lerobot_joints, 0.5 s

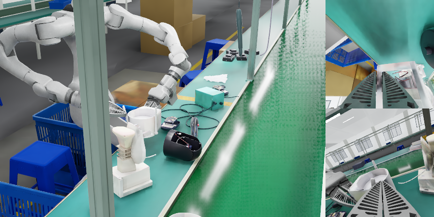R joints -165 -3 6 -146 27 10 11, 313 -229 200, 97 10 -21, 2 -93 -36, 0. L joints 19 44 87 -103 144 -14 56, 354 -113 133, -32 -70 -64, 91 -42 1, 15. Camera 1085 -1673 888, -35 86 -38, 93 38 0
{"right_j1.pos": -165.3, "right_j2.pos": -2.7, "right_j3.pos": 5.7, "right_j4.pos": -146.1, "right_j5.pos": 27.3, "right_j6.pos": 9.6, "right_j7.pos": 10.9, "right_grip.pos": 0, "left_j1.pos": 19.3, "left_j2.pos": 44.0, "left_j3.pos": 86.5, "left_j4.pos": -102.7, "left_j5.pos": 143.6, "left_j6.pos": -13.9, "left_j7.pos": 55.7, "left_grip.pos": 12}

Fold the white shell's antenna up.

{"right_j1.pos": -166.5, "right_j2.pos": -2.0, "right_j3.pos": -1.0, "right_j4.pos": -149.9, "right_j5.pos": 20.6, "right_j6.pos": 8.2, "right_j7.pos": 6.9, "right_grip.pos": 0, "left_j1.pos": 19.3, "left_j2.pos": 44.0, "left_j3.pos": 86.5, "left_j4.pos": -102.7, "left_j5.pos": 143.7, "left_j6.pos": -13.9, "left_j7.pos": 55.7, "left_grip.pos": 0}
